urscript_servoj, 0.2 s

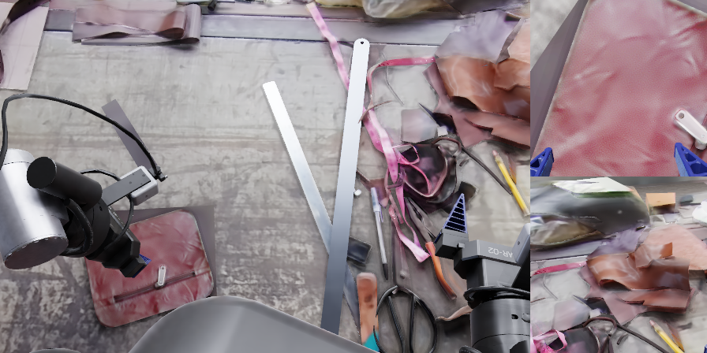R joints 11 -19 6 -135 -10 41 -82, 434 -215 200, 95 15 -29, 16 -99 0, 103. L joints 9 60 -11 -134 50 76 77, 228 267 46, 19 -19 -96, -45 -89 8, 74. Camera 129 1 861, 33 13 -94, 37 -93 0
servoj([0.1879, -0.3350, 0.0962, -2.3618, -0.1830, 0.7162, -1.4358]) # right
rq_move(0) # right
servoj([0.1559, 1.0510, -0.1933, -2.3320, 0.8774, 1.3210, 1.3428]) # left
rq_move(71) # left

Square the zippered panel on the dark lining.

servoj([0.1544, 0.9932, -0.2113, -2.3858, 0.8089, 1.4210, 1.1512]) # left
rq_move(70) # left
